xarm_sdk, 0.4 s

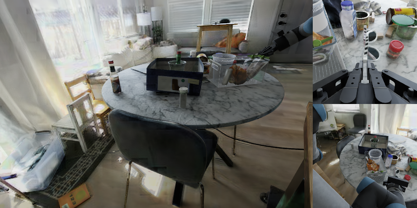R 429 -530 97, 75 28 -59, 36 -93 1, 7. Camera 281 577 333, 58 -65 -48, -77 -64 -7
arm.set_servo_cartesian([428.7, -530.1, 97.5, 179.1, -53.8, 21.8])
arm.set_gripper_position(74)

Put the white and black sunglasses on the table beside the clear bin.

arm.set_servo_cartesian([428.3, -528.7, 32.7, 179.7, -53.9, 21.3])
arm.set_gripper_position(0)
